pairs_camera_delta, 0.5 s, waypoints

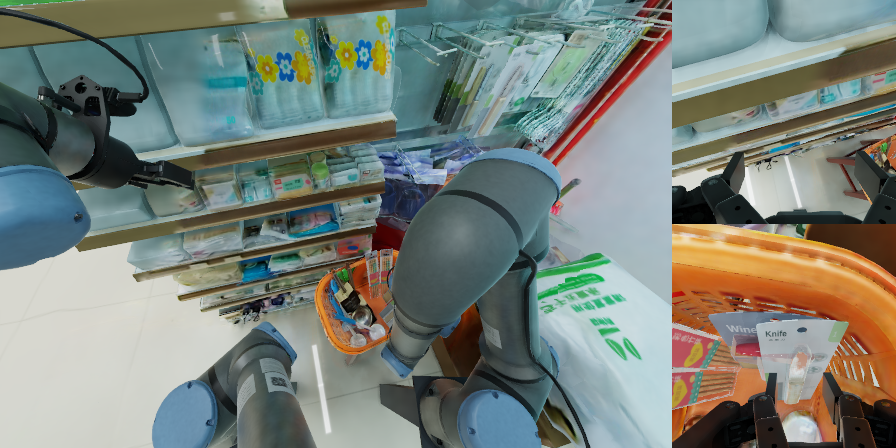R 266 290 877, 29 42 86, 55 66 -51, 39. L -331 -78 454, 1 9 100, 100 3 -2, 88. Camera 1602, -1 -56 -83

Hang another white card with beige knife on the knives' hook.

R: position x=+13 y=+19 z=+35 rotation rx=+0.1 ry=+0.1 rz=+0.0 grip=+1 | L: grip=+1
